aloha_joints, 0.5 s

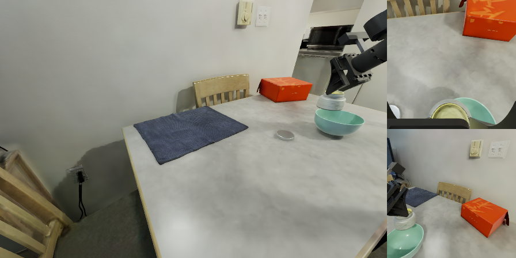R joints -11 96 77 -25 1 0, 432 -91 169, 70 -16 -70, -21 -98 2, 55. Camera 183 636 351, 76 -40 -51, -48 -88 -3
[-0.200, 1.674, 1.342, -0.445, 0.018, -0.002, 0.75]

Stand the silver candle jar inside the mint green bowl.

[-0.269, 1.556, 1.184, -0.346, 0.007, 0.003, 0.20]
